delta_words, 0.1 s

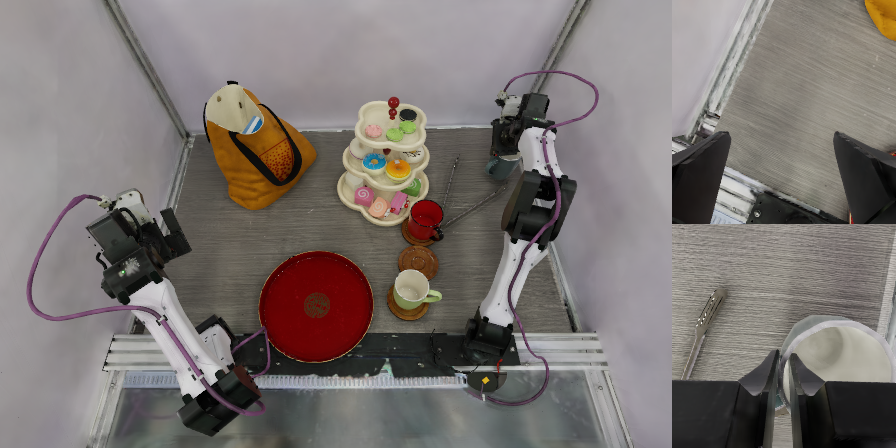R 436 853 736, -4 77 64, 100 -1 8, 7. L -422 716 366, -32 65 69, 91 1 42, 86. Camera 963, -4 86 50, 100 4 0

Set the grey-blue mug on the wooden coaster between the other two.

R left 2 up 4 away 17 tipnear 1 close 7 L right 0
